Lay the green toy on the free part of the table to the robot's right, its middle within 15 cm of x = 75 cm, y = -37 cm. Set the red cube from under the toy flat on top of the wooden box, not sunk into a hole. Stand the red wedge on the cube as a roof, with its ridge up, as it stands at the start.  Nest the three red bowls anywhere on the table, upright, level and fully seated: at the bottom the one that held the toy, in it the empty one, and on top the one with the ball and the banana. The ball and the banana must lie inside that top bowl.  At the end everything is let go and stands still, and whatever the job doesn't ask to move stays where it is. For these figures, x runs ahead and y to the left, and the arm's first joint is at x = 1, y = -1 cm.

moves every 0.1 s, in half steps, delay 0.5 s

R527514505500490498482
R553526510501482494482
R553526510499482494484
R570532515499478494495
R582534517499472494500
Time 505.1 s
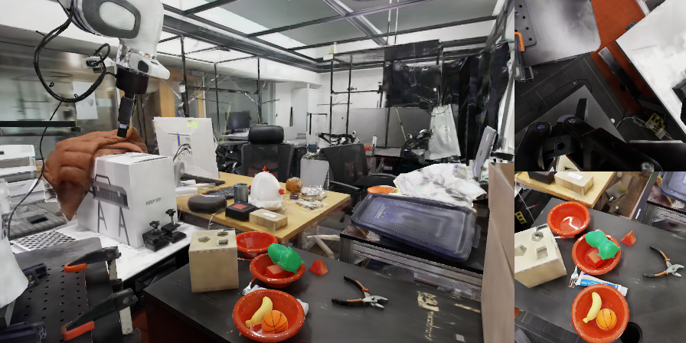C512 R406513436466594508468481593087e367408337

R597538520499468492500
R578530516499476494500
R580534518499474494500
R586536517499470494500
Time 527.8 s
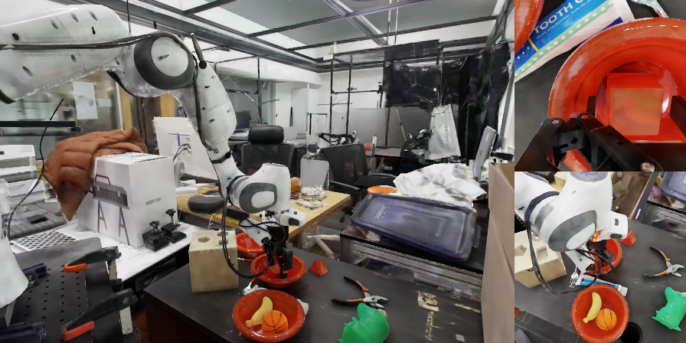C512 R511624444500600500455500590073e444475400

R504498504500498500460
R504498502500500500460
R504498502500500500460
R502500500498500500460
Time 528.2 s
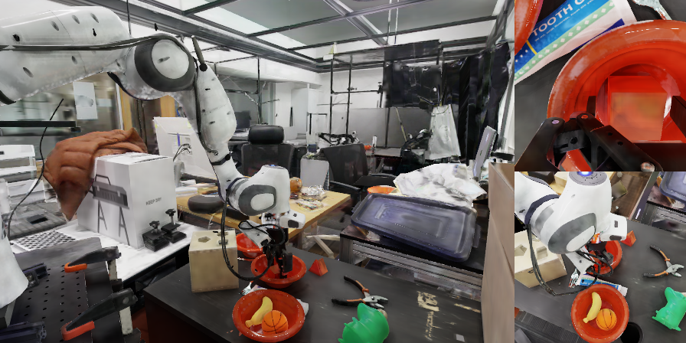C512 R511625444500600500455500589073e444476400

R502500500498500500460
R502500500498500500460
R496476498498500500460
R490450499
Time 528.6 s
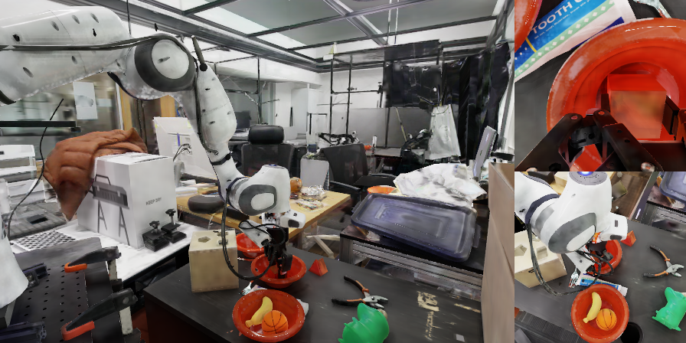C512 R512625444500600500455500589046e444476400

R492422503498498502490
R491396507
R477366507496488502490
R460346504494482503490
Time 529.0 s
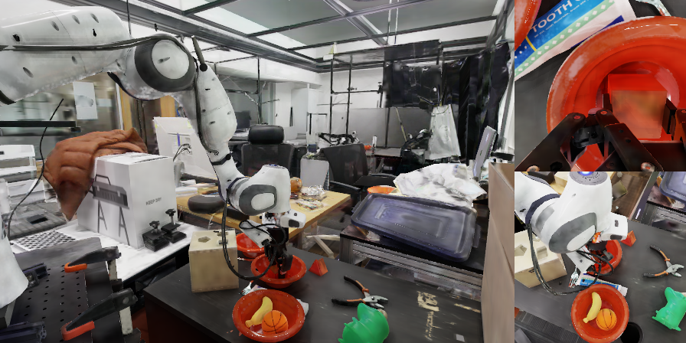C512 R512625444500600501455500589046e444475400

R430340499494476505490
R405342494494474505490
R412386483494480505490
R393400475492480505490
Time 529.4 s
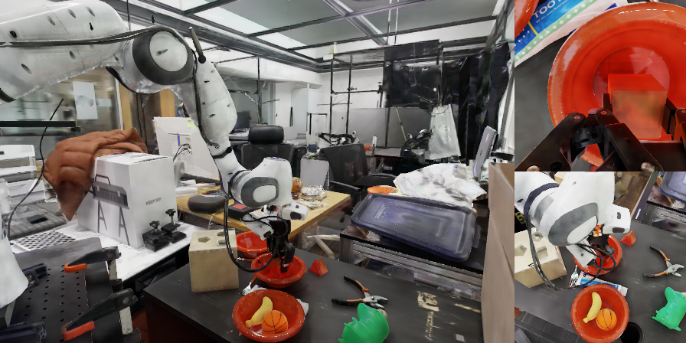C512 R514615447502600502454499589046e442469399

R376410469492478503490
R370422468494478503490
R368426470496480500490
R376432471496480500490
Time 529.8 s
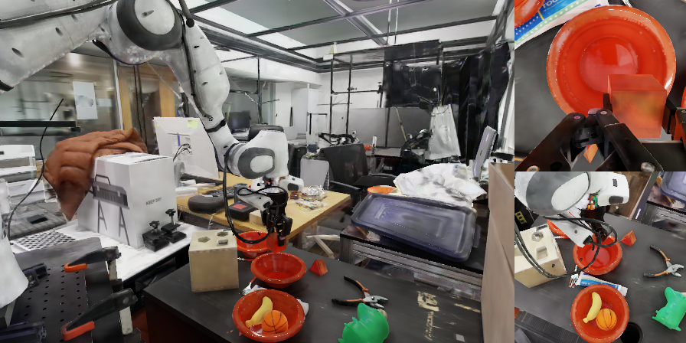C512 R507594452501600503444498583046e436452397

R410450469498486498490
R412458469498486498490
R410466469498486498490
R398468471498484498490
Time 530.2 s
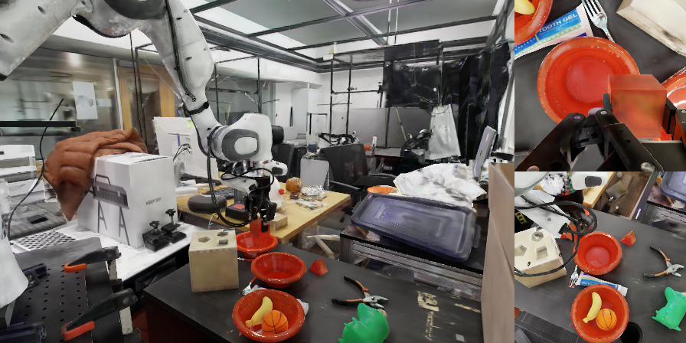C512 R494586451499600501437499577046e430442395

R419472476500488498490
R415480477500486498490
R415490475500486496490
R415496475500486496490
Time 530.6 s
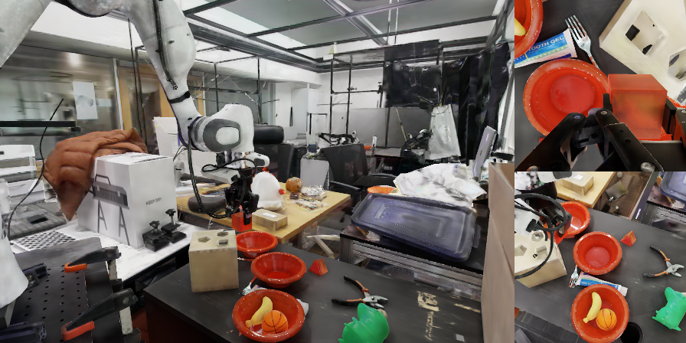C512 R482581450499600500431499572046e423433393

R434510481500488498490
R456518487500492498490
R479522490500494498490
R489524487
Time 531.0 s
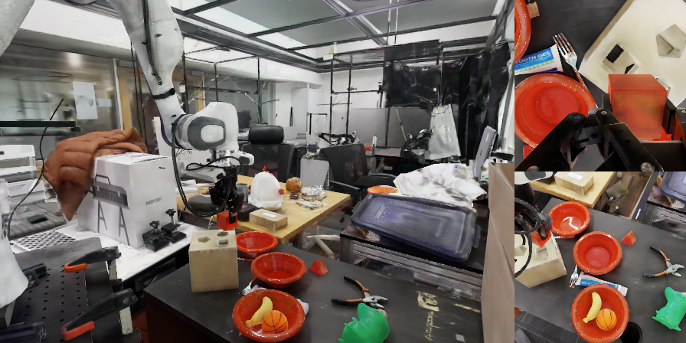C512 R471580449499600500426499568046e419430392

R490524483
R488522483
R488520483
R488518483
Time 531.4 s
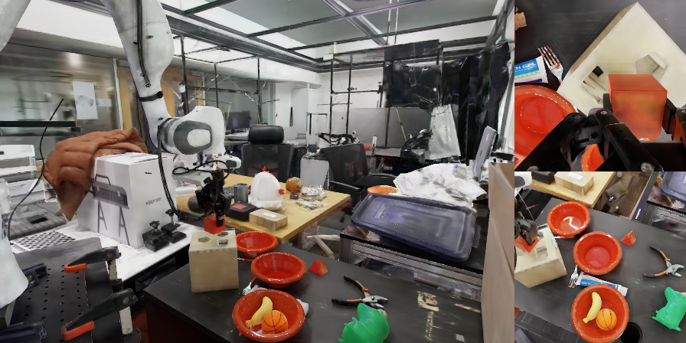C512 R463584449499600501423499564046e418429392

R488516481
R488514483
R490508485
R491502487
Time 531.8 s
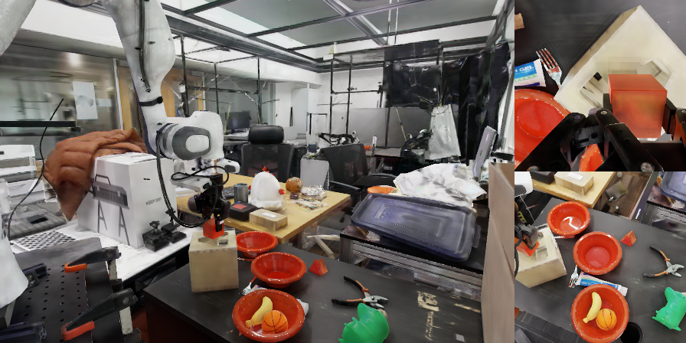C512 R462587448499600500423499563046e419431394

R493500489
R493498489
R493498489
R493498489
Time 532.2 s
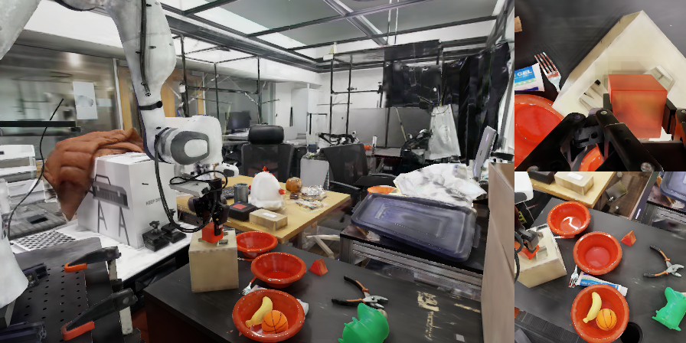C512 R461589447499600500423499563046e419432395

R493496489
R495496492
R497494494
R500492498
R500492498
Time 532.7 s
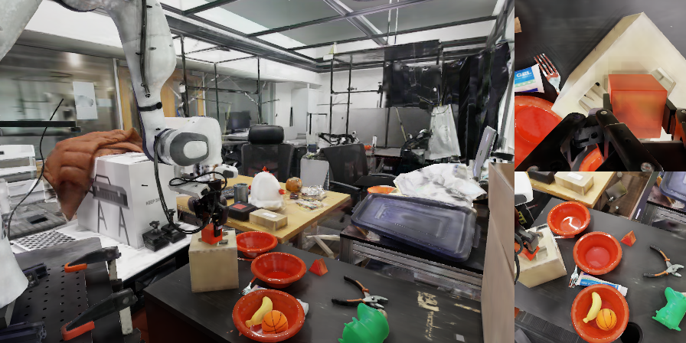C512 R461590447499600500422499563046e419432395

R500492498
R500494498
hold
hold
